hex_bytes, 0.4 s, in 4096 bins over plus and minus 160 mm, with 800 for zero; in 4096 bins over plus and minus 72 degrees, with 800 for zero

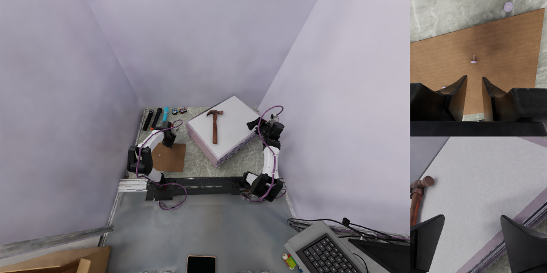R 357 725 520, -18 33 93, 85 52 -2, 87. L -253 912 442, 6 97 21, 96 0 -29, 23. Camera 977, 2 86 51, 100 -3 0

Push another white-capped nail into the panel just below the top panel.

8008008008008008000006C47FB77B819AC57FEBF0
